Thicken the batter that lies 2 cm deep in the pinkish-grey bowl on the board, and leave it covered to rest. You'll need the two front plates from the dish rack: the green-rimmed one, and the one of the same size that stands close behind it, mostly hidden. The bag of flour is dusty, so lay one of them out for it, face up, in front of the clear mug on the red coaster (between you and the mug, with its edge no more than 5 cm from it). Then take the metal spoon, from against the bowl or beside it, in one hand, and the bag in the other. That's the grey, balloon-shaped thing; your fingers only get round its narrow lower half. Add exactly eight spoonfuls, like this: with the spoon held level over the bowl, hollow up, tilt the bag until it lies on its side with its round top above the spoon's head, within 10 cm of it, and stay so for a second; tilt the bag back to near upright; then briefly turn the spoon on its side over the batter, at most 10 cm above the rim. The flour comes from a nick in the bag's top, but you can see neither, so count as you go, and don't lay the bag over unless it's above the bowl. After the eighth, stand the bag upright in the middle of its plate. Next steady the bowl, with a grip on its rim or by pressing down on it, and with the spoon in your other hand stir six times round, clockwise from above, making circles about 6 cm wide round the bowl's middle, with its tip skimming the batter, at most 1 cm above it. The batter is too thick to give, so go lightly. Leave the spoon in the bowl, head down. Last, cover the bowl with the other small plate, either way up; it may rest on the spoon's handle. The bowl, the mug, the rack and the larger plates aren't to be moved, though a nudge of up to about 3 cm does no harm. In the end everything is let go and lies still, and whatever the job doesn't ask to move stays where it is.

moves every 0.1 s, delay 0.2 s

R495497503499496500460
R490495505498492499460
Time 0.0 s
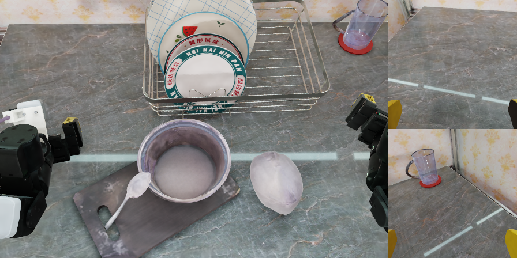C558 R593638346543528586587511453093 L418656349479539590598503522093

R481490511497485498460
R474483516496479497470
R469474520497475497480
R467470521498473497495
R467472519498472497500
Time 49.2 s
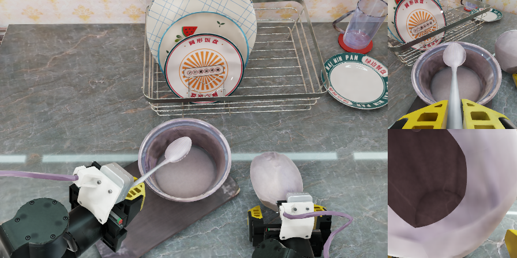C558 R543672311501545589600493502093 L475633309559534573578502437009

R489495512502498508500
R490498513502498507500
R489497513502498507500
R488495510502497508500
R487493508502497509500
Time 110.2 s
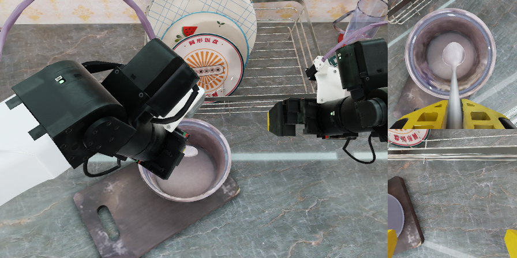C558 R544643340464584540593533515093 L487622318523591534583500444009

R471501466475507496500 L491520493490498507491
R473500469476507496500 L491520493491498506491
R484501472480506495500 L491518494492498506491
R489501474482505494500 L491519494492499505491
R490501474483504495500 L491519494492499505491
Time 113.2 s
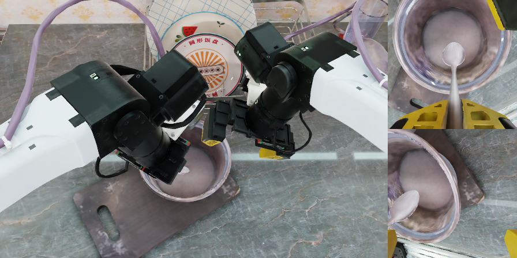C558 R517641326466594501594534491093 L486631317515596523585500447009

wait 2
R499505501501500500460 L499503500
R498510501501500500460 L498506501
R497519500501500500460 L498511504
R496527498500500500477 L500511509
R497526498500501500487 L503507510502500498491
R496523501 L507504515503500497491
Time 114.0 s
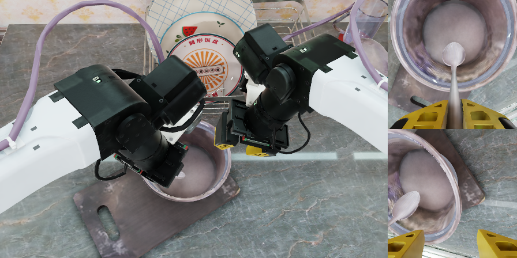C558 R516643326466594501594534492039 L484634316512597521585501447009

R495519503 L509503516503500497491
R495520502 L509504518502500498491
R497518501 L509504515
R498517501 L510501516502501498491
R498515501 L511497517503501497491
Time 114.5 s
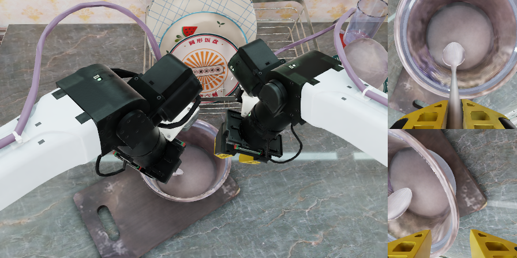C558 R515649326466594501594534491032 L483636319512597521585501447009

R497516500 L512496519504501496491
R497517499 L512497519504501496491
R498517499 L512497518504501496491
R499514500 L512496516503500497491
R500512500 L511496514503500497491
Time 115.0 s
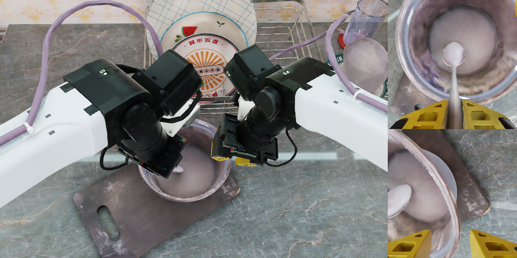C558 R514651326465594501593535491032 L483637321512597521585501447009

R500510499 L510496511503500497491
R501509498 L509496510503500497491
R501509498 L509496510503500497491
R502510498 L509496510503500497491
R501507498 L508497508503500497491
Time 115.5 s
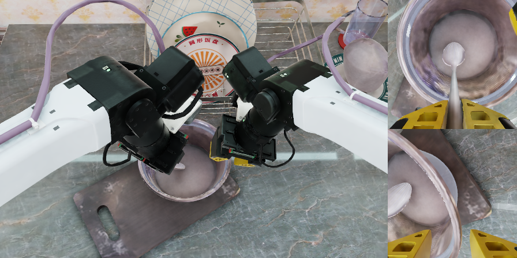C558 R513653326465594502593535491032 L484637323512597521585501447009

R500504500 L506498506
L503499503
L502499502
hold
hold
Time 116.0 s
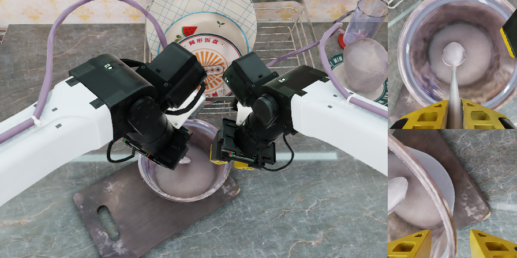C558 R513655326465594502593535491032 L486636325515596524585500447009

hold
R501500499500500500469 L503501498
R501500499500500500469 L508501497
R500500500500500500490 L514501492
R504501497 L518501487
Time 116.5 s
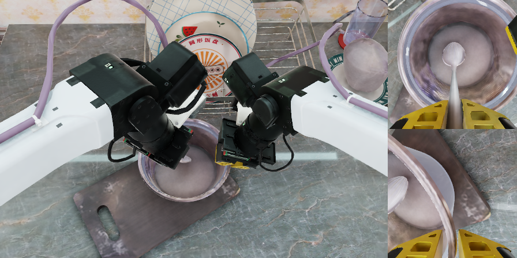C558 R513655326465593502593536491008 L487636325515596524585500447009

R504501497 L517500478
R504501498 L513499475
R504501498 L503499474500497500491
R504501497 L494499472501496501491
R504501498 L483499473501496502491
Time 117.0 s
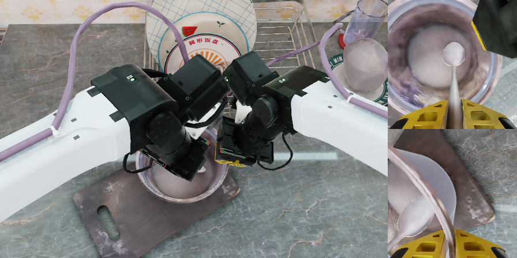C558 R512654327463593503593537490005 L494637320517596522583498444009

R504501497 L476497472501496502491
R504501498 L469497479501497502491
R503501498 L465497484502497502491
R503501498 L464497492502497502491
R504501498 L465497499502498502491
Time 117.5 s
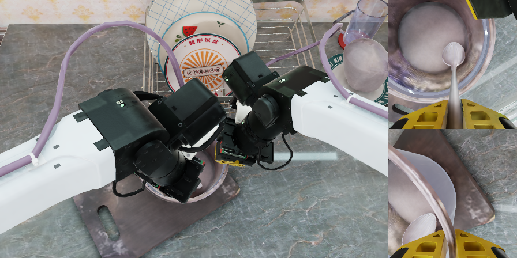C558 R512654327463593503593537490005 L491637311517596522583498445009

R503501498 L468498509
R503501498 L471500512
R503501498 L479500515
R503501498 L486500516
R503501498 L497500517
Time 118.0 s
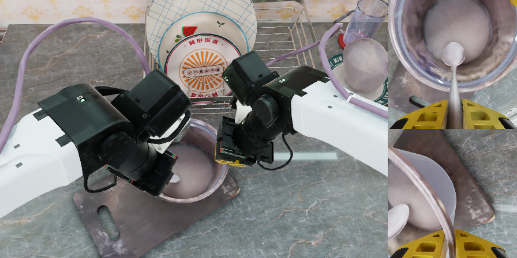C558 R512654327463593503593537490005 L480637315515596524586500449009

R503501498 L507500520
R503501498 L516500519
R503501498 L520500515
R503501498 L523499508
R503501498 L526499502
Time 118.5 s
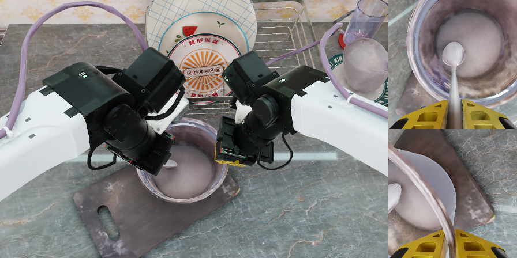C558 R512654327463593503593537491005 L480637323514596524585500448009

R503501498 L525500492
R503501498 L524500485
R503501498 L517499478
R503501498 L512498476499497501491
R503501498 L502499473499496502491
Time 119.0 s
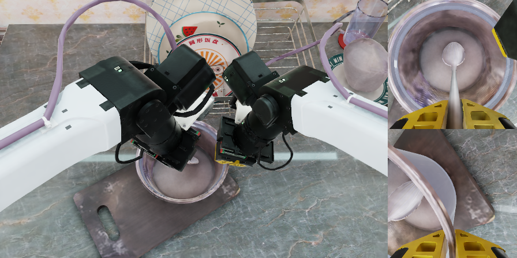C558 R512654327464593503593537491005 L491637324517596524583499444009

R502501498 L494499471500496502491
R502501498 L483499471500496503491
R502502499 L475497471501496503491
R502501499 L469497475501496503491
L466497480501496503491
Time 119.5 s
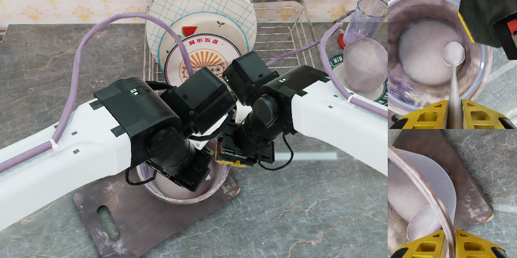C558 R513654326464593503593536491005 L495637315518596522583497444009

R501501499 L464497489502497503491
L462497496502497503491
L463499504501498503491
L466499510501499503491
L475500513500501503491
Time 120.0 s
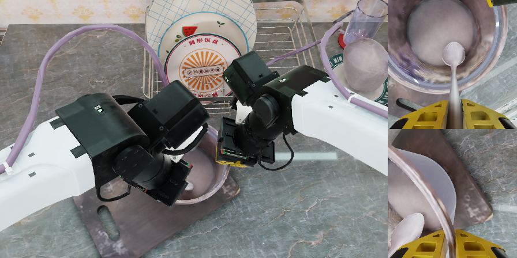C558 R513654326464593503593536491005 L486637311517596523585497447009

L482501514500502503491
L492501515500503502491
L501501518499503501491
L511500518
L516500516
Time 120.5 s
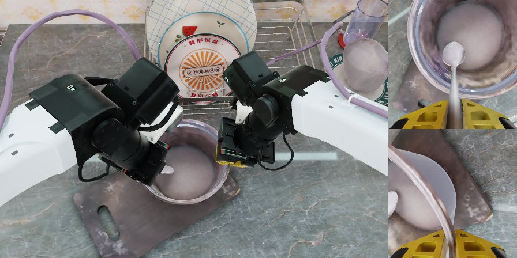C558 R513654326464593502593536491005 L478637319515596524586500448009

L519500508
L518500501
L516500497
L510500494
L507501492
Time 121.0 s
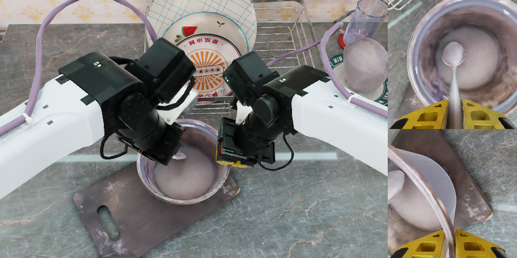C558 R513654326464593502593536491005 L484637327516596524585500447009

L505502490498498502491
L506502489499498502491
L506502489499498503491
L505502490499498503491
L504501492499498503491
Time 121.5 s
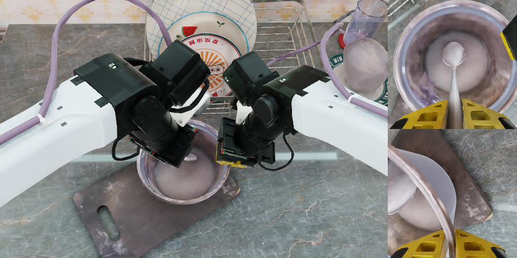C558 R513654326464593502593536491005 L489637326517595524584499445009

L500502493499498503491
L497502494499497503491
L495502494499497503491
L495502494499498504491
L495502494499498504491
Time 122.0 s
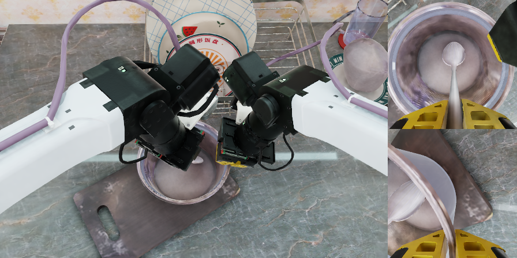C558 R513654326464593502593536491005 L492637325518595524584498445009

L495502495499498504491
L495502495499498503491
L495501497499499503491
L496501499
L498500499
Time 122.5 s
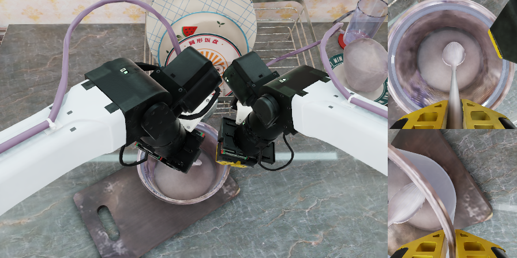C558 R513654326464593502593536491005 L491637323516596523585499447009

hold
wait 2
L503500497
L506499494
L508499486
L508498481501499499491
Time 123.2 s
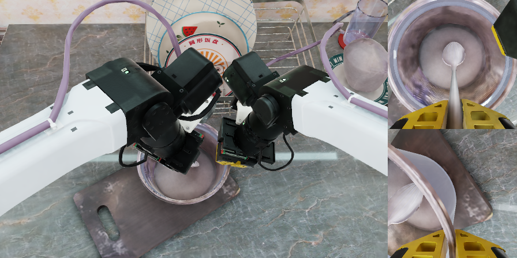C558 R513654326464593502593536491005 L491637323514596523585500447009

L502498477
L494499475
L483497475
L479496476
L475496482
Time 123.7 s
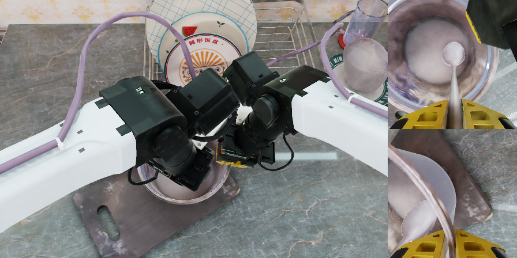C558 R513654326465593502593536491005 L494637316514596524584501446009

L472496486
L470496494
L470496499
L471497508
L474499512
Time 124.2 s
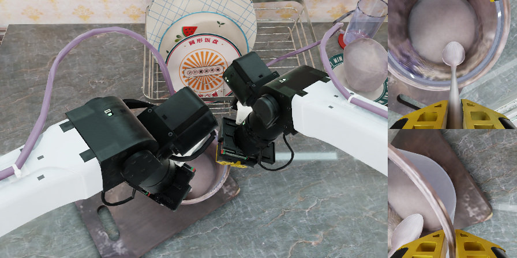C558 R513654326465593502593536491005 L486637310514596523585501448009

L482499515500504499491
L488499517500505498491
L498499519499505497491
L506499522499505497491
L516498522500504497491
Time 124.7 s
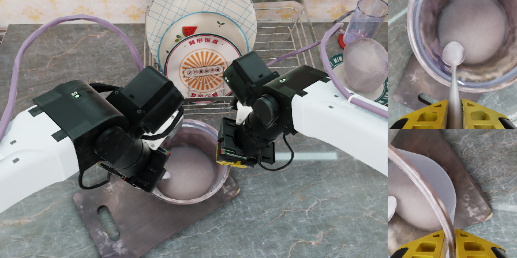C558 R513654326465593502593535491005 L477637317511596525587503450009

L520499518500504497491
L524498512500504496491
L526498508499503496491
L527498501499503497491
L529499494499502497491
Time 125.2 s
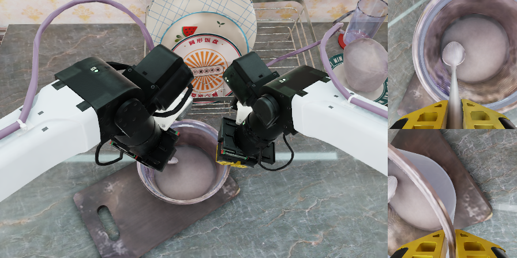C558 R513654326465593502593535491005 L481637325511596525586503449009

L524499485499501497491
L520498481
L513498478
L507498476
L497498476
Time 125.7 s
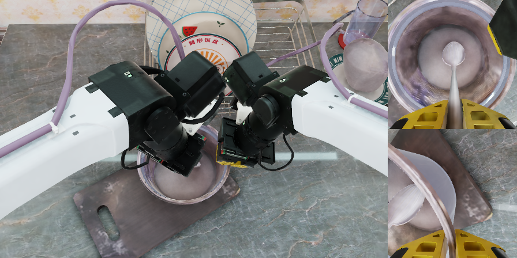C558 R513654326465593502593535491005 L492637322514596524584501446009

L489498474
L480496476
L476495477
L472496484
L470495489
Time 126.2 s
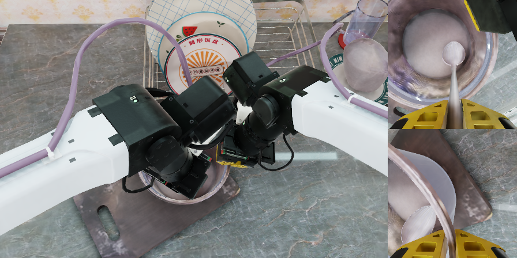C558 R513654326465593502593535490005 L493637313514596523584500446009

L470496498
L470496504
L472498510
L476500512
L485500515499504499491
